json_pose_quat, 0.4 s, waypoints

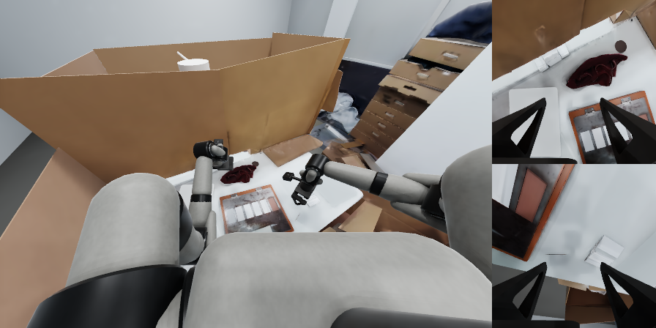R 414 -205 94, 2 -2 -100, 77 -63 3, 89. L 538 191 179, 48 1 -87, 0 -100 -1, 89. Base. Camera 65 60 693, 69 1 -72, 0 -100 -1
{"right": {"position": [0.414, -0.205, 0.094], "rotation": [0.014, 0.903, 0.428, 0.004], "gripper": 0.089}, "left": {"position": [0.538, 0.191, 0.179], "rotation": [0.003, -0.968, 0.000, -0.250], "gripper": 0.089}, "base": [0.000, 0.000, 0.000]}

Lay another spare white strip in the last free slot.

{"right": {"position": [0.412, -0.266, 0.095], "rotation": [0.001, 0.964, 0.267, 0.010], "gripper": 0.090}, "left": {"rotation": [0.003, -0.968, 0.000, -0.251]}}
